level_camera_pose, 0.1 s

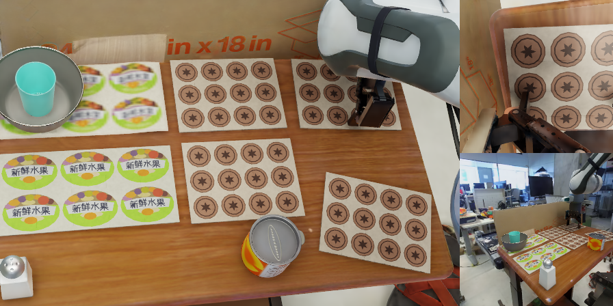R 341 860 540, 0 100 0, 7 0 -100, 88. Camera 861, 17 88 44, 98 -19 0
R585715385500600500507500400088

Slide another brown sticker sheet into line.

R582718386500600500512500401087
